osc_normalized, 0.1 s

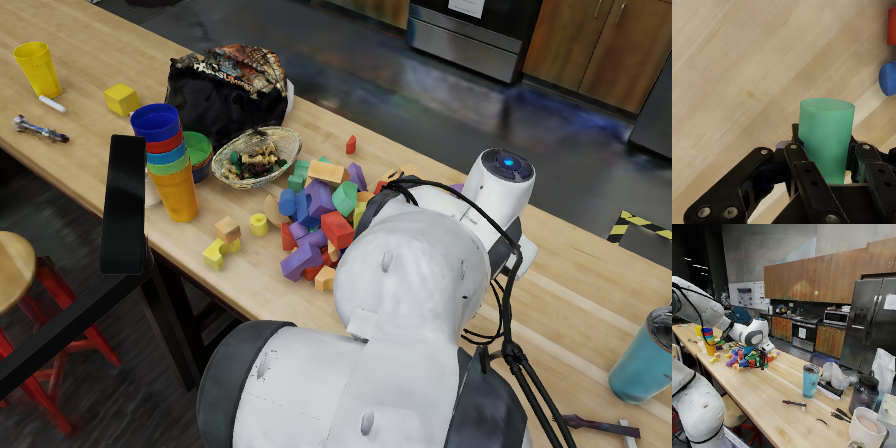R 404 36 79, 10 9 -99, 85 51 13, 33. Camera -192 -6 863, 62 28 -73, 41 -91 0

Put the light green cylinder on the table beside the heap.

[-0.008, -0.068, 0.001, 0.000, 0.000, 0.000, 1.00]
